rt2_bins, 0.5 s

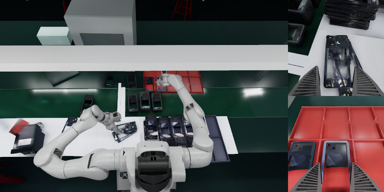R 749 -143 34, 54 -1 -84, -1 -100 0, 75. L 330 197 57, 9 -40 -91, -98 -22 0, 90. Camera -172 48 1279, 53 -2 -85, -2 -100 1

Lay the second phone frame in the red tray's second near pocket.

0 129 128 124 128 123 127 117 128 127 117 130 130 130 63
